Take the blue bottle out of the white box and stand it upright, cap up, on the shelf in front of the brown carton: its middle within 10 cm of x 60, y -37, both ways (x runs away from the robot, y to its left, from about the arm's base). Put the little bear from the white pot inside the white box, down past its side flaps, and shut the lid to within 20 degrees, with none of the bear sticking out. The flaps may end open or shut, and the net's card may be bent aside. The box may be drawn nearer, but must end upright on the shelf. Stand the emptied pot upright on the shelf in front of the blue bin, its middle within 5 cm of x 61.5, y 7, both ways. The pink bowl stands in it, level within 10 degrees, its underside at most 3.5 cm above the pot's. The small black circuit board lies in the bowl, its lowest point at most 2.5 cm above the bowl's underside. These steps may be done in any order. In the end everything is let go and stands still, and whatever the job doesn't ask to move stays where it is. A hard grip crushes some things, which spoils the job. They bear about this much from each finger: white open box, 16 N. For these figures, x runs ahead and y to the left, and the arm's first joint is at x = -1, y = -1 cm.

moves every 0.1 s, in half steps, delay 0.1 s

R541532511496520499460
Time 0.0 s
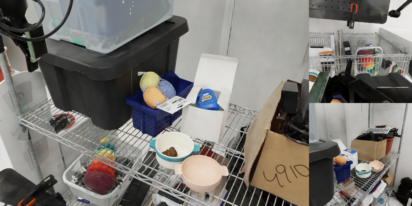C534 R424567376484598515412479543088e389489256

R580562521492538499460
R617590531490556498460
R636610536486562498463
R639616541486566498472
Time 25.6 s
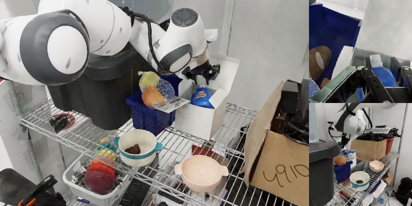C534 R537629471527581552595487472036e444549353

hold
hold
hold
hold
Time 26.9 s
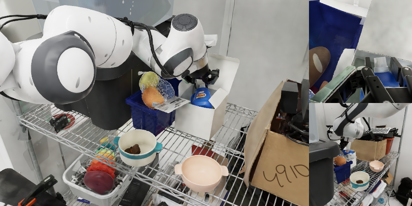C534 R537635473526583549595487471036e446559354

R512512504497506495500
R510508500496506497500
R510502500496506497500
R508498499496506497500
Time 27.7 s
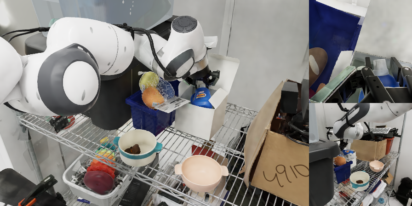C534 R539637474527583548594486470036e447565353

hold
hold
hold
hold
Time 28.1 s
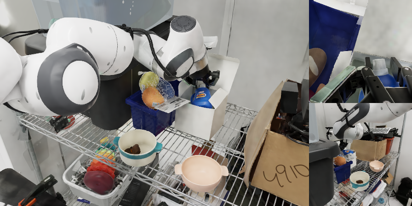C534 R539637474529583547594486469036e447565354

hold
hold
hold
R500500500500500500463
R500500500500500500463
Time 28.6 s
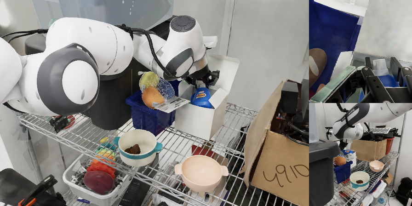C534 R539637474529583547594486469035e447565354

R500502500500500500467
R500502500500500500476
R500500500500500500480
R500500500500500500479
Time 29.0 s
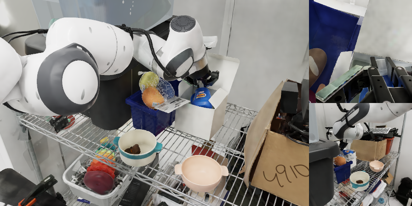C534 R539637474529583547594485469020e447565354

R500500500500500500480
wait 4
R498488502
R493476503
R492456499
R489436494
R484420485
R481410479
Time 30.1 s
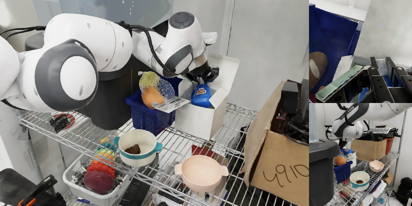C534 R539632475530582548594484468020e446562354

R481432477
R481460479
R483486479495498503490
R485500481495496503490
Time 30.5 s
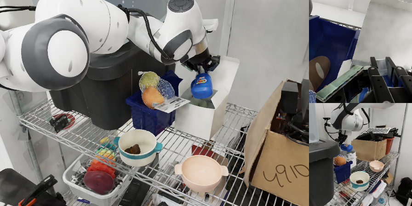C534 R538622475531582549593485467020e444553354

R488502486496496501490
R490496488
R491492490
R493492493
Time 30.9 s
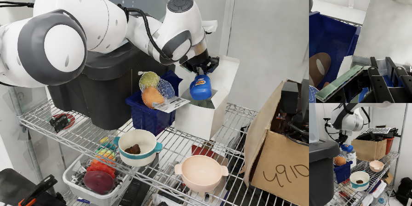C534 R537623473530583547593485467020e443551354

R495496495
hold
hold
R499504504
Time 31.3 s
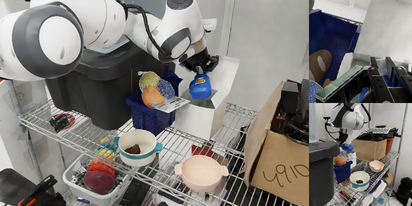C534 R537622472530583547594484469020e442548354

R501502504
R501500506
R501500504
R501500504
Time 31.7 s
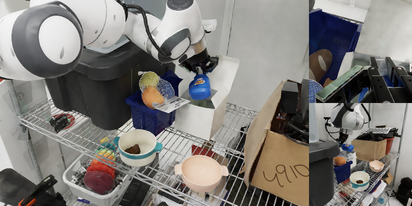C534 R536622472529583547594485468020e442548354

R501500504
R501500504
R501500504
R501500504
R501500504
R501500504
R501500504
R501502504
R502502502
R504502503
R504502501
R504502501
R504502499
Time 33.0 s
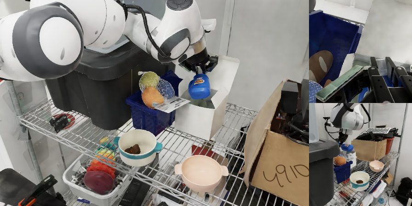C534 R536622473529583548594485469020e442548354

R504500499
hold
hold
hold
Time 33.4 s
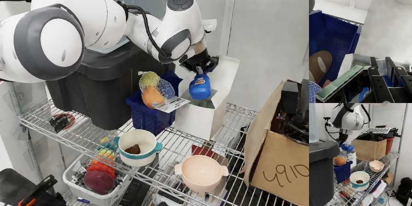C534 R537622473529583548594485469020e442549354

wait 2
R509496471475476482490
R521488445452452460490
R531480412424426443490
R532470390407412436490
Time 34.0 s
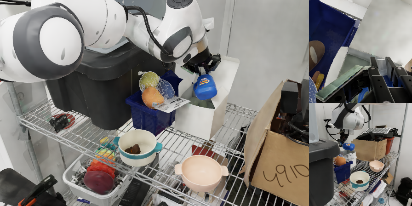C534 R539622469533585542594470485020e442548354

R525466370395404438490
R520462355388400443490
R512462342382398452490
R505462331377400460490
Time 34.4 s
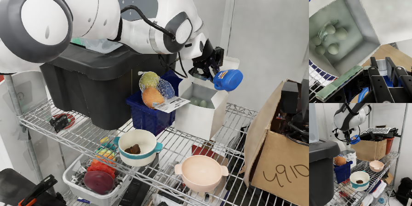C534 R546619457547586522575448541020e439544355

R495462319373402469490
R486464311370406477490
R475466303369412485490
R470468299368416491490
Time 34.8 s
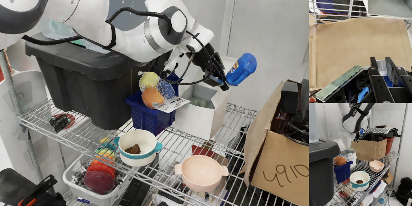C534 R551613434564577494523488597020e431532354

R464472298367422497490
R462474297367426499490
R461480301366434501490
R465486306366438502490
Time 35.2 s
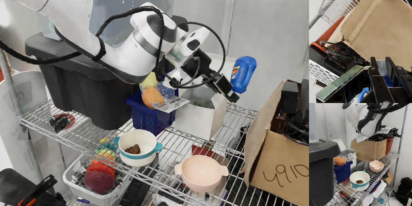C534 R551610412574562476490546588020e423523352

R471494317366446502490
R480498326366450501490
R493504343369456497490
R507508359369460493490
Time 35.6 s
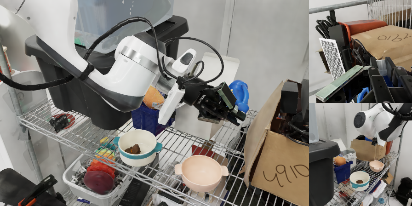C534 R550609385586536464471593525019e413520352

R524516380373462485490
R539520399374464479490
R555526422377464474490
R568530440380462468490
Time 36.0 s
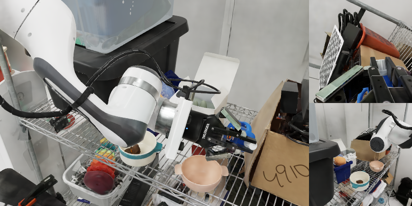C534 R552613369593514466475591467019e410527357

R583538461382462465490
R597546479387460461490
R606550497397460463490
R606556509406460465490
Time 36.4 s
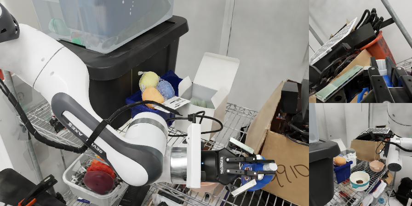C534 R564621358597482487498553415019e411555364

R590550517426464470490e584636479
R577540523439468476490e586592471
R543550511462478484490
R514556498479488491490
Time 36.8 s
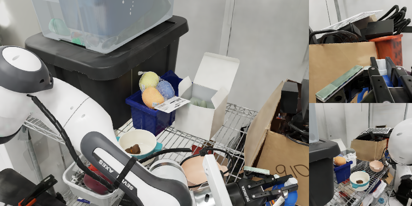C534 R577631357594468513519517403019e421578363

R498546500490494496490e545496487
R491534507494494497490e542476493
R497516508
R504508503
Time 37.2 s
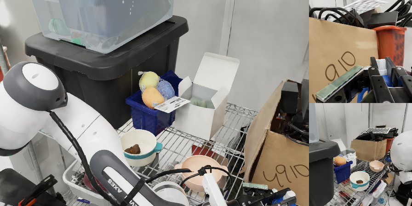C534 R577640356592466519523510403019e427584360

R504506503e539454496
R504508503499502506490e533454497
R502506502499502506490
R504506503499502508490
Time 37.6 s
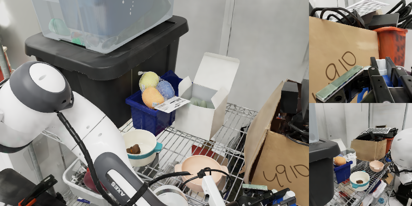C534 R577640356591463519524509403019e431582359

R502506502499502508490
R500508502499500506490
R500506500501500506490
R498506500
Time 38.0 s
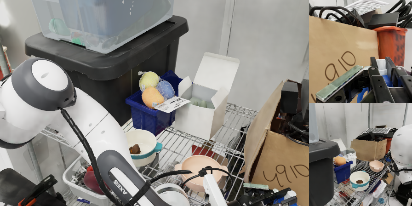C534 R577640357591464519523509403019e432580359

R498506502
R496506499
R496506499
R494506499
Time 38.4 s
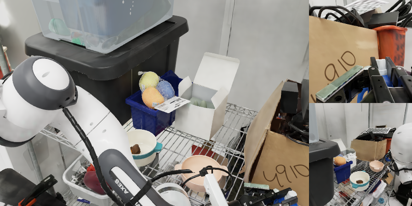C534 R578640357592465519523510403019e433579359

R494506499
R494506499499500504531
R494506499499500504531
R494506499499500504530
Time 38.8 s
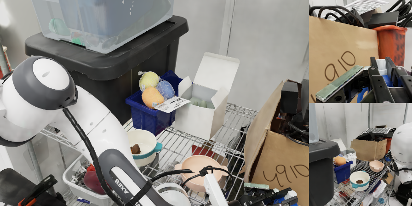C534 R578641357592465519523510403024e433579359

R496500497500500502522
R499500496500502502513
R497502493500502502505
R497502491
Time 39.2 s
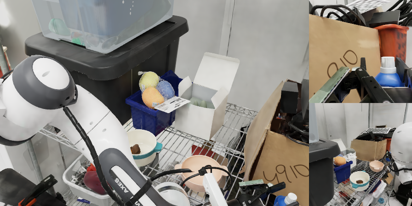C534 R577641358592465519524510403050e433579359

R499502494
R499502494
R499502496
hold
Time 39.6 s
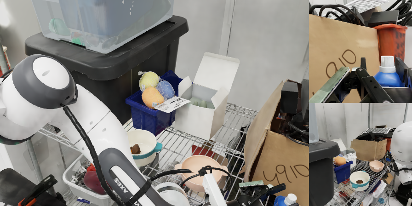C534 R577641357592466519523510403050e433578359

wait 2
R502480502
R503458505
R505438507e503438507
R505418507e501424508
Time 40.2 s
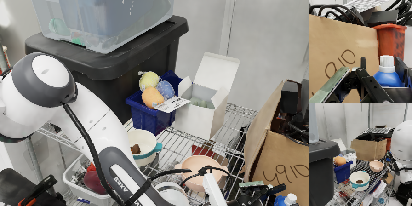C534 R577641357592467519523510403050e433576359

R478408523521530518500
R452408535543562537500
R416410557567586564500
R386410577584596581500
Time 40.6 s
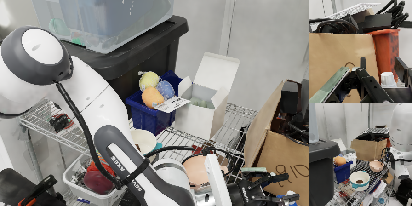C534 R576633359597475501506521402050e432560359

R374416579597590587500
R373424569607584588500
R380452551612576581500
R386478542614572573500
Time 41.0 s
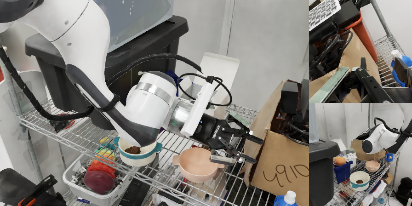C534 R559623374590518460456551426050e430528353

R386510540610570558500
R381532544606570548500
R375554547595574536500
R371566548590582531500
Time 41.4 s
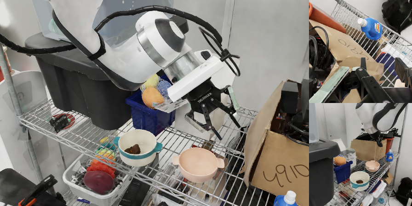C534 R541618386556574463418557489050e434508335

R368574549579590527500
R370576552571594526500
R374574552558598528500
R376574555550602530500
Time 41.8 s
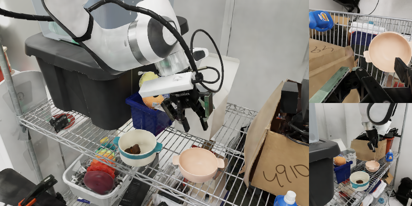C534 R524624396535591479416541536050e433504331

R379570557539602537500
R383570560530600541500
R394568556519592544500
R404570553509584546500
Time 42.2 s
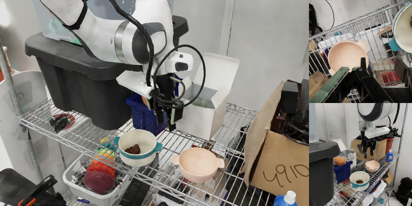C534 R501631408508599493442510581050e433505332

R425566549503570543500
R442562543500558538500
R460574532498542526500
R472586524495530517500
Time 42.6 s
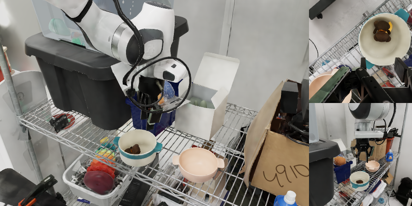C534 R488635416488599499466497594050e435508334

R472598520494520511500
R474604520494518509500
R486586514495516505500
R497566508495516505500
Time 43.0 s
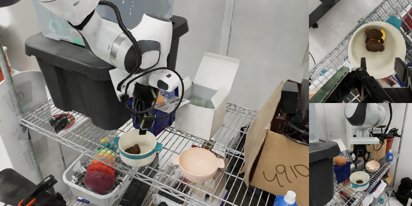C534 R482643419483599498470496595050e437512337

R506548503495516503500
R508538501497516504500
R506536499497516504500
R505536497495514503500
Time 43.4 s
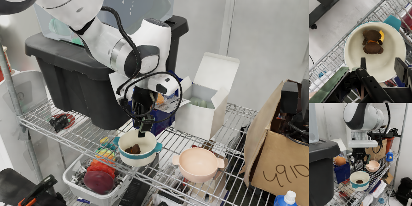C534 R482646420483598498470497595050e437514339

R507534495496512501500
R507526497496508499500
R502516500
R499504504
